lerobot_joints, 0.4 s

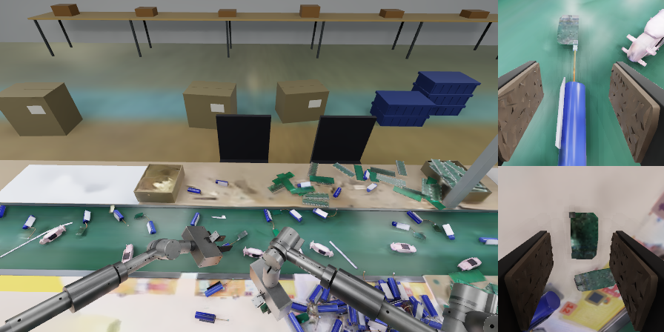R joints 128 -108 -123 -62 22 84 -69, 374 -63 42, 1 0 -100, 86 52 0, 37. L joints 64 108 -65 -53 -50 22 44, 589 90 47, 44 -63 -64, -82 -57 -1, 43. Torso joints 397. Base. Camera 83 0 890, 75 -1 -66, -1 -100 0
{"right_j1.pos": 127.9, "right_j2.pos": -108.2, "right_j3.pos": -123.2, "right_j4.pos": -61.9, "right_j5.pos": 22.4, "right_j6.pos": 83.6, "right_j7.pos": -69.4, "right_grip.pos": 48, "left_j1.pos": 64.4, "left_j2.pos": 108.1, "left_j3.pos": -64.9, "left_j4.pos": -52.9, "left_j5.pos": -50.0, "left_j6.pos": 22.2, "left_j7.pos": 44.4, "left_grip.pos": 55, "t1.pos": 397.0, "forward.pos": 0.0, "left.pos": 0.0, "turn_left.pos": 0.0}

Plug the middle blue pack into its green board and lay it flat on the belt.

{"right_j1.pos": 127.9, "right_j2.pos": -108.2, "right_j3.pos": -123.2, "right_j4.pos": -61.9, "right_j5.pos": 22.4, "right_j6.pos": 83.6, "right_j7.pos": -69.4, "right_grip.pos": 48, "left_j1.pos": 66.5, "left_j2.pos": 107.5, "left_j3.pos": -65.5, "left_j4.pos": -58.3, "left_j5.pos": -44.8, "left_j6.pos": 25.1, "left_j7.pos": 39.8, "left_grip.pos": 54, "t1.pos": 397.0, "forward.pos": -0.2, "left.pos": -0.2, "turn_left.pos": 0.0}
